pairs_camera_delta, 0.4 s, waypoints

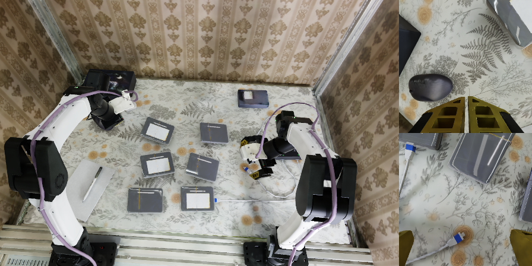R 172 100 862, -60 44 67, -27 -90 34, 92. L -311 -52 914, 7 21 98, 55 81 -21, 0. Camera 884, 1 -53 -85

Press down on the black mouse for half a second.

R: position x=+0 y=+2 z=-1 rotation rx=-0.6 ry=+0.0 rz=+0.1 grip=+1 | L: position x=-85 y=-32 z=+59 rotation rx=-3.5 ry=-6.5 rz=+0.5
